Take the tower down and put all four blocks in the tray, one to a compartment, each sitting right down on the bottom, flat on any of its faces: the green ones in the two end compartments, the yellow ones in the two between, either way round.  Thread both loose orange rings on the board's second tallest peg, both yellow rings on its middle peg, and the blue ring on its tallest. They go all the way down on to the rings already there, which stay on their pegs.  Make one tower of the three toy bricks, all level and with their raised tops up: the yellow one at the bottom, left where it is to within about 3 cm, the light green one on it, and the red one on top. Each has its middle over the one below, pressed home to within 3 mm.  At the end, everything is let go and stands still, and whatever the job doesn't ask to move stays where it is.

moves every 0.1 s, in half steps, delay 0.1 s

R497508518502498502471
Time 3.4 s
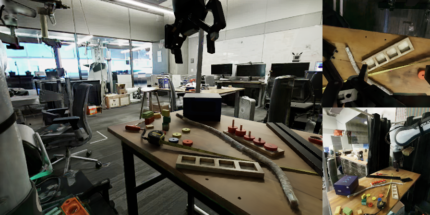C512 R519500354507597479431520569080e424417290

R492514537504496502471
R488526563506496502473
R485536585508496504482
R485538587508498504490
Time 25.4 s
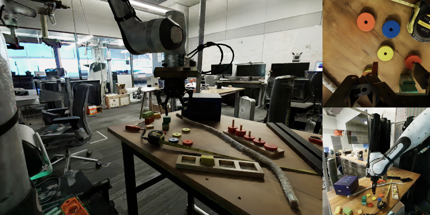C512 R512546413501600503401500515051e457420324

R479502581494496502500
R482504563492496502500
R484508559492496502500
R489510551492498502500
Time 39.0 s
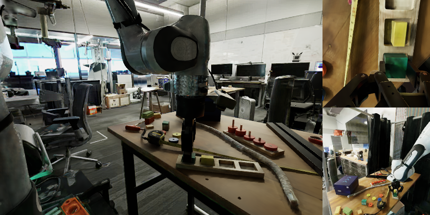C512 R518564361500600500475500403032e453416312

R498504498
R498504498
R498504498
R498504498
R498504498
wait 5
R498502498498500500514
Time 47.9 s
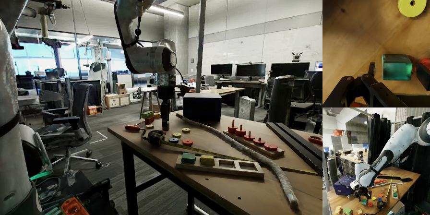C512 R505564434500600500485500401060e469433343

hold
hold
hold
R500496498
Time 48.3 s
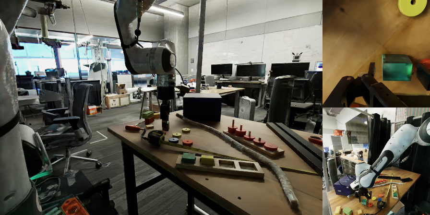C512 R505564434500600500485500401060e469433343

R500496498
R500496498
R500496498
R500496498
R500496498
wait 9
R500500500500500500460
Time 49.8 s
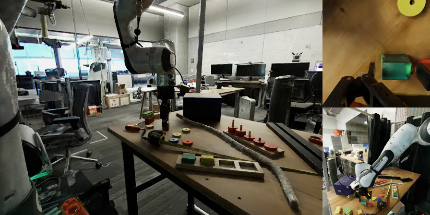C512 R505564434500600500485500401060e469432343

R500500500498500500460
R500500500498500500460
R500500500500500500460
R500500500500500500461
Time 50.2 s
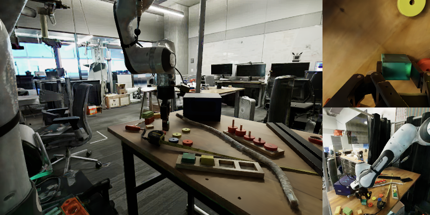C512 R505564434500600500485500401038e469432343

R500500500498500500463
R500500500498500500463
R500500500498500502463
hold
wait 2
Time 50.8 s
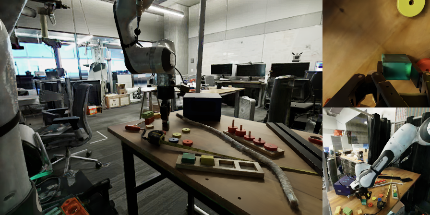C512 R505564434500600499485499401038e469432343

hold
R502480500502506500490
R506460498502510500490
R518450473502524500490
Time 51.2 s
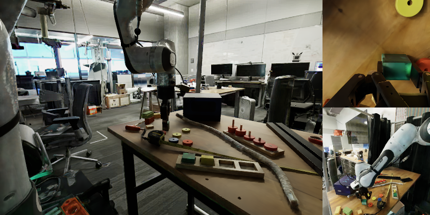C512 R505563433500600499483499401038e468432342

R531448450502536502490
R531458444502534502490
R534472428502538502490
R533482418502540502490
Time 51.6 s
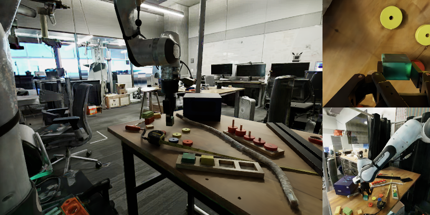C512 R511556428500600499468499405038e467428337

R526488428502536502490
R527490424502538500490
R531490422504542500490
R526492432504536500490
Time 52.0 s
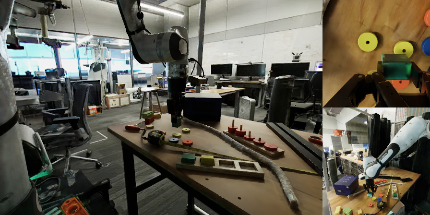C512 R517555417499600497451497413038e466426332

R532494430506538500490
R536494428506542498490
R530496438506538498490
R534496434508540498490
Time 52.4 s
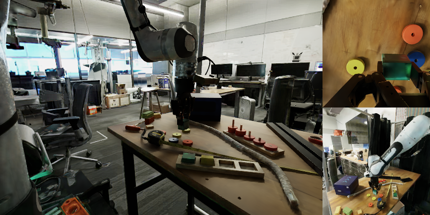C512 R523554406499600496435496424038e465423328

R536496432508542498490
R532496440508536498490
R536496434508538496490
R538496432508542496490
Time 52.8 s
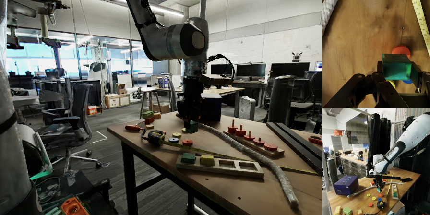C512 R528554396498600497423496437038e464422325

R532496440506538496490
R534496436506540496490
R538496434506542496490
R533498442508536496490
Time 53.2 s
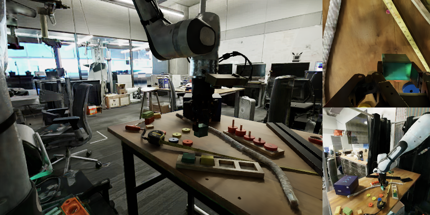C512 R534553386498600496412497453038e464421321

R536498436508538496490
R540498431508542496490
R535496442508538496490
R538496438506540496490
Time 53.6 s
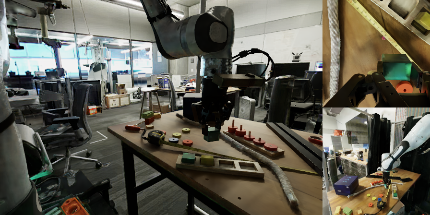C512 R540553376498600497404497471038e464420319

R540498433506542496490
R535498444506536496490
R538500438506538496490
R538502436506540496490
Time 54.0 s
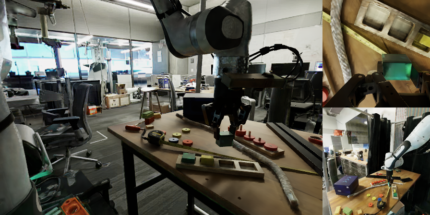C512 R546553366498600497401498488038e465420316

R535502444506536496490
R533506448506536496490
R529510456506534496490
R526512464506532496490
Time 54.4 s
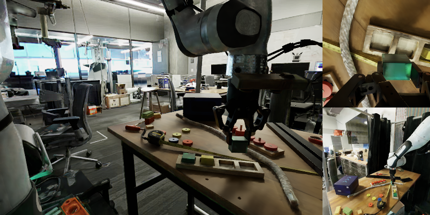C512 R551553357497600497400498506038e466420315

R524514470506528496490
R519516481506520494490
R515522491506516494490
R510528497504514496490
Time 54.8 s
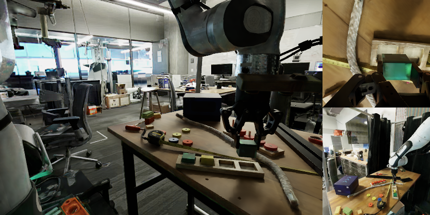C512 R554553352498600498401498516038e466420314

R508532502504514496490
R510532501504514496490
R510532501504512496490
R510528501504508496490
